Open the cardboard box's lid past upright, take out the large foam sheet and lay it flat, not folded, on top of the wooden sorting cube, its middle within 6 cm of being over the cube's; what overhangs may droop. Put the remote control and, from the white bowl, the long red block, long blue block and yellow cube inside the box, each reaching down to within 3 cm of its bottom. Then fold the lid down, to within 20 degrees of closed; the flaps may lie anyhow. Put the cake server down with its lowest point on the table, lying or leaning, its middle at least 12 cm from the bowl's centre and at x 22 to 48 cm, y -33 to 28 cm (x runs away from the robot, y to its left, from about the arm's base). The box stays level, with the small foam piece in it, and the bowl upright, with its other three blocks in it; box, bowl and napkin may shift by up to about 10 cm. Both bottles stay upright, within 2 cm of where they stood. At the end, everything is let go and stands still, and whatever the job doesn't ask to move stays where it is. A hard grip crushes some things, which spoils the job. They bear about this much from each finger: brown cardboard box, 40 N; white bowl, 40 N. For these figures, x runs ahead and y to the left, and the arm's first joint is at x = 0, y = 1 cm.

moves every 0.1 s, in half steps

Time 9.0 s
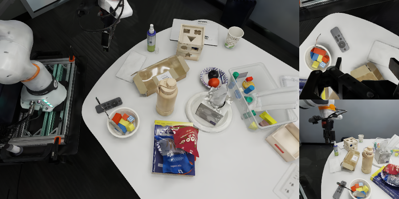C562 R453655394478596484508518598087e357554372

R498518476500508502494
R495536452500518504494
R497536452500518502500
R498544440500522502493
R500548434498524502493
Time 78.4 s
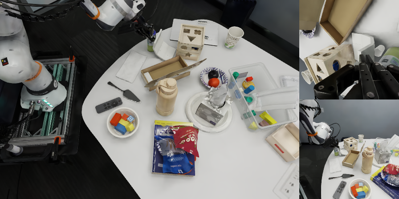C562 R503697445560579486431560541004e412565389

R510504507504500498494
R506504506
R502502504
hold
hold
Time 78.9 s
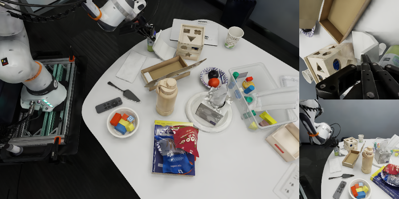C562 R504698446560579487431559542000e413566389

hold
hold
hold
hold
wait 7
R502492496505498512514
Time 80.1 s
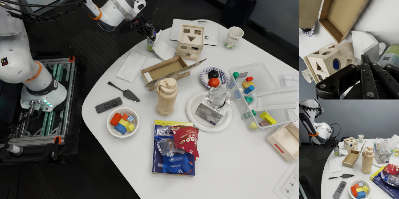C562 R504698447560579488431559542002e413566389

R502488494511494521509
R505482490518490535518
R509476487523486541510
R509478487523484543510
R503484490523484543500
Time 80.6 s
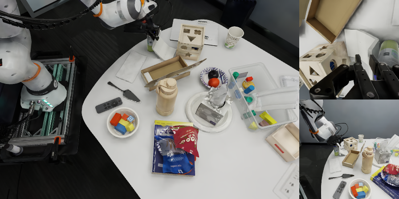C562 R506695446544590500420539545022e414565383

R498492494525482545507
R494500500525482545507
R496506502525480547506
R498512504525480548500
R505512512527480550500
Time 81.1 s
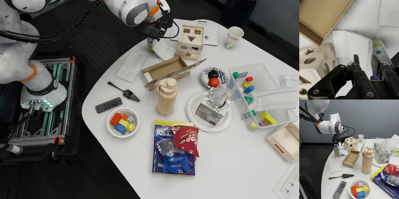C562 R506693443514597517409506541029e419567371

R509512519529482550500
R512510523529482546500
R510510525527484540500
R504508526522488529500
R500508526515492519500
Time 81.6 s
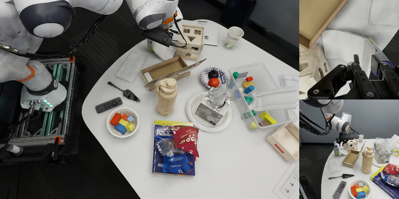C562 R508694442493595529408482535029e428574362

R494506524511494513500
R489502521507494510500
R489500517505494508500
R489500513503494508500
R493500508502496506500
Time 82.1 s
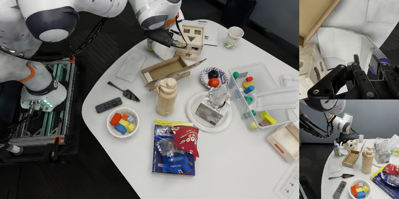C562 R508694445488594532408477532029e431577361

R496502506
R498504506
R500504504
hold
hold
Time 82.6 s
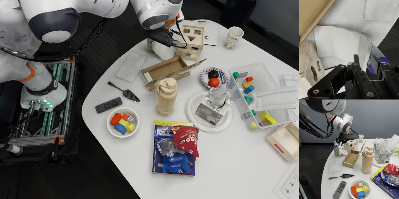C562 R507694446486593533408475531029e431578361

R502500494
R502500494
R502500496
hold
hold
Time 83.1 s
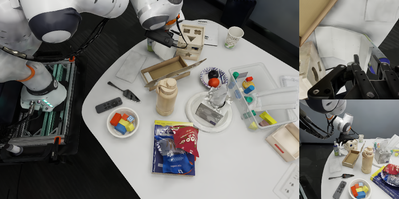C562 R508694446486593533408475531029e431577361

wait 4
R488498495495502486500
R475498492490504475500
R467506492488506465500
R457516489483506461500
R463530490486506471500
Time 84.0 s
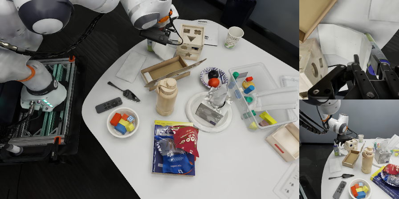C562 R506695447499595530406489532029e427573364

R473536492491506481500
R486536495495506488500
R496528496497504492500
R498526500500504494500
R498526504
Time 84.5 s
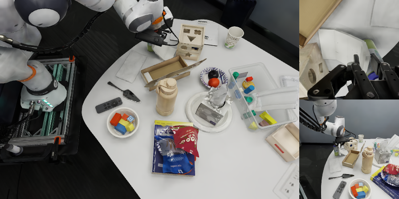C562 R504700446505596526406495534029e425572368

R497528510
R495530512
R495532514
R497530514
R497524514
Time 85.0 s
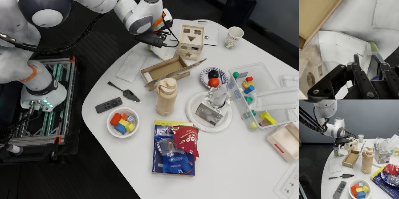C562 R504703446505597525406496534029e427573369

R497520514
R497516514504502498480
R499512512504502498480
R499512512504502498475
R499512512504502498485
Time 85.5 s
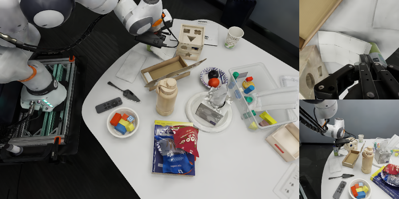C562 R504704446506597526406497534003e427573369

R497512510504502498494
R497508508
R494504504
R496500500
R496496498
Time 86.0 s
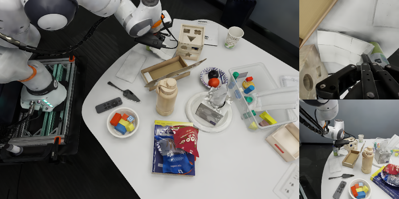C562 R504706448507596527406497535000e429575368

R498496498
R498496498
R498496498
R498496496
R498496496
R500496494
R500498494
R500498496
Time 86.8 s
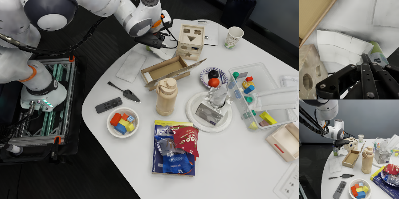C562 R503705448506596527406496535000e429575368

R500498496
hold
hold
hold
hold
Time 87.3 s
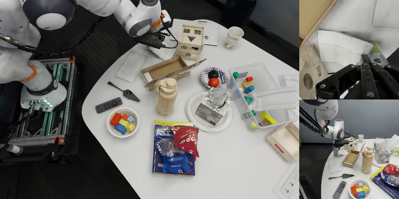C562 R503705447507596527406497535000e428574368

hold
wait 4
R498476494
R497452486
R495430480
R490418473
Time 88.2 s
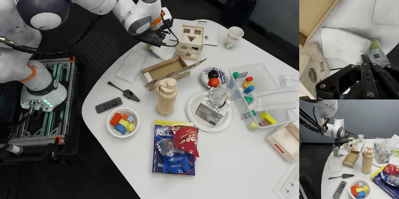C562 R504699446508596528407497536000e426572366

R489440479
R487464485
R486486493
R486498499500496506500
R490500501500496506500
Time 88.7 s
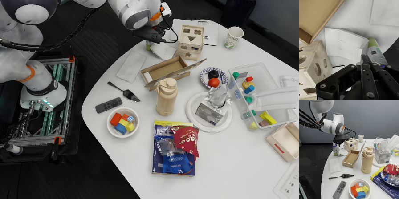C562 R503693444508596526407498536000e420568366

R494498500
R498496502
R502494502
R504494504
R504494504
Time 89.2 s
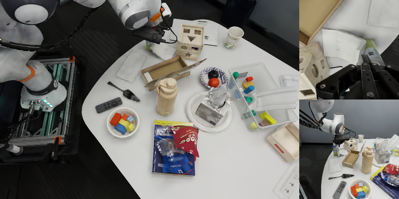C562 R502693444506596527406496535000e420568366

R504496504
R504498502
hold
hold
hold
hold
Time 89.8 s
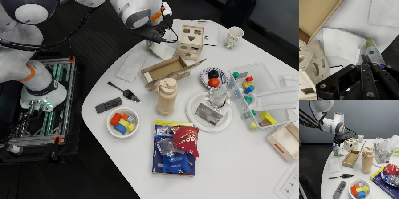C562 R503693444506596527406496535000e420568366

R504506498503502512515
R508510495508504526515
R516514497512504537529
R524518498517506545520
R528522504519506551535
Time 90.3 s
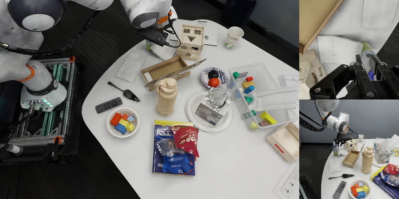C562 R502693441492596528409482537022e424570363

R529526508521506553529
R523538517519506545528
R517550521516506537520
R506560528512504523511
R500560532507502514500
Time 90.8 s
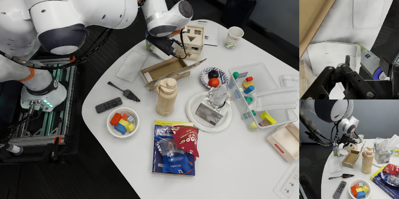C562 R504698442468587538419455536059e436584357

R494554530503500508500
R498540524
R501534518
R505532512
R507534510
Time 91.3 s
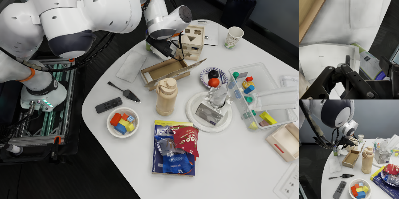C562 R501703446465585539420451535059e440588358

R506536508
R507538510498504496500
R507538512498504494500
R507534510498504494500
R506530506496504496500
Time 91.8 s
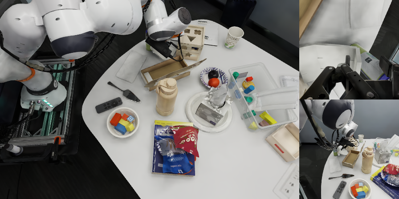C562 R501705447464585539420450535059e441590358

R506528502496502496500
R508524501496502494500
R508524501496502494500
R508524501496502494500
R506522500496502496500
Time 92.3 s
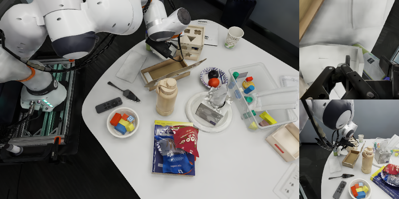C562 R502707447466586539419452535059e441590359

R502516500
R502508500
hold
hold
hold
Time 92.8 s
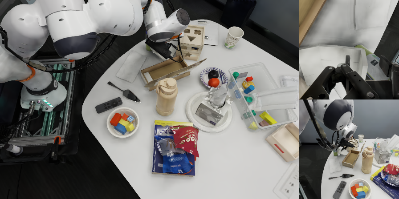C562 R502709447467586538420453536059e442591359

hold
hold
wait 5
R500496500500500500476
R500498500500500500476
R500498502500500500460
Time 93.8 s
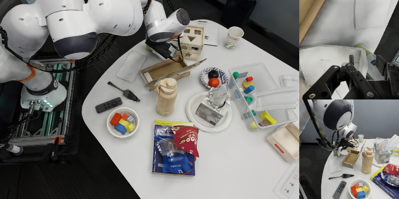C562 R502709447467586538420453536041e442591359

R502498504500500500469
R502498506500500500470
R502500506500500500479
R502500506500500500488
R500500506
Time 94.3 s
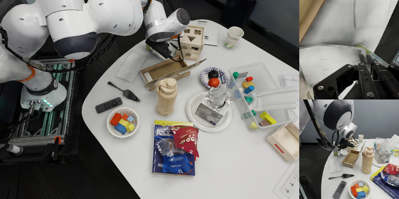C562 R502709448467586538420453536009e442591359

R500500504
R500502504
hold
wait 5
R514482493500500496500
R525464488499500492500
